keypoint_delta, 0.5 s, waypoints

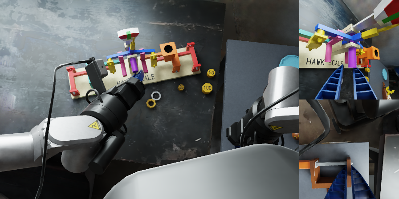R 252 852 114, -4 97 -22, -99 -1 14, 7. L -31 773 296, 38 54 75, 69 -71 16, 20. Camera 869, 0 96 29, 100 0 0

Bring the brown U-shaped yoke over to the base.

R501441500493500501508500499 L500500500497503500503497501
